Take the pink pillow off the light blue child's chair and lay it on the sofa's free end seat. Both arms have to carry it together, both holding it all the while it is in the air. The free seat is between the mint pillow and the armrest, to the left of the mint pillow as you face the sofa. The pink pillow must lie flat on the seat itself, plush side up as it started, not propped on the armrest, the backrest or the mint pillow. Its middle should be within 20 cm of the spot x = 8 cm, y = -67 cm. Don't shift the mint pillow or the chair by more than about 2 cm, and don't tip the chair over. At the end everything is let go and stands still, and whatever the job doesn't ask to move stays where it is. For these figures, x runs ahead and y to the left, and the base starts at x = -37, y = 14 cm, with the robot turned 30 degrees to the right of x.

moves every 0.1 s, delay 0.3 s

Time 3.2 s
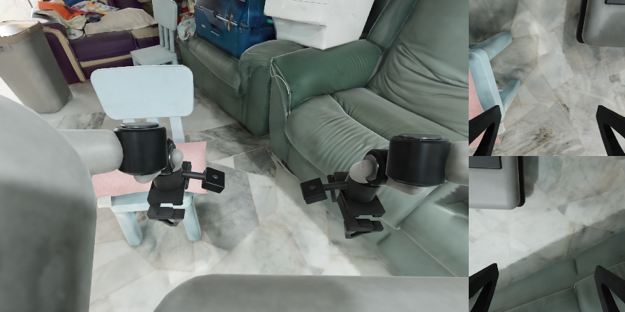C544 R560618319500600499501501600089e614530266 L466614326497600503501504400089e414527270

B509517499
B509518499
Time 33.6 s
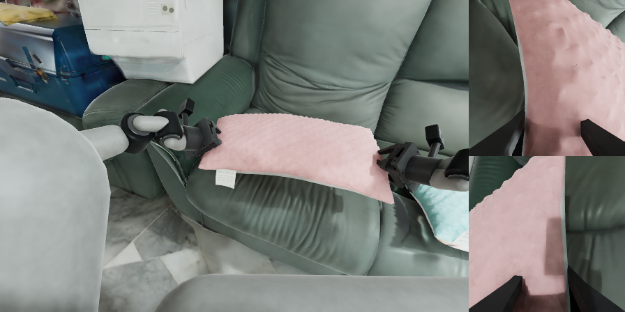C544 R585604353460551576565575484032e619521252 L493606372565555552569429488036e419548282

R507518510500501503490 L532514518501506498490
R504522509501501503490 L530519516501506499490
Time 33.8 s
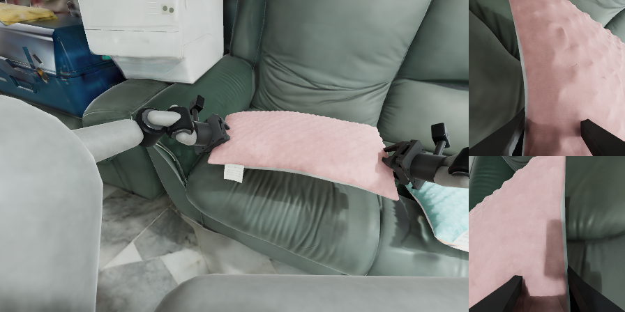C544 R590605355462550578564575483032e620523252 L499607377566555551569429486036e424550288

R502524507e498522509 L527520512501505499490e526510518
R499527504500499503490e496520510 L523521508501504498490e522508514
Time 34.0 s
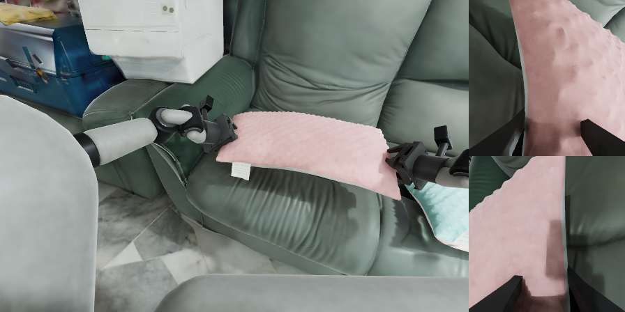C544 R594608358464551578564575481032e620527253 L504610381568555549569429485036e429553292

R493517508501498502490 L518518506501503498490
R492508512503498501490 L516509508503503497490
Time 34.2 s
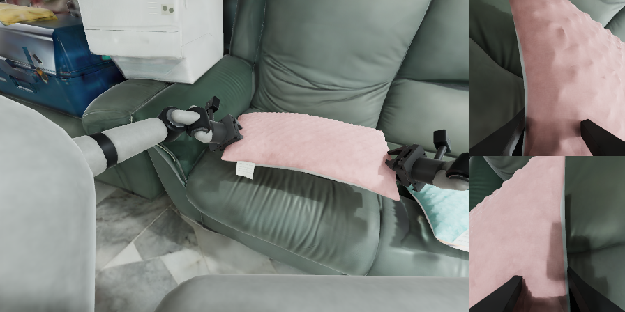C544 R597613359465550579562575480032e621532255 L507615385568555548569429483036e434556296

R492506506502498502490 L515504503502503498490
R490508503501498502490 L512506500501503498490
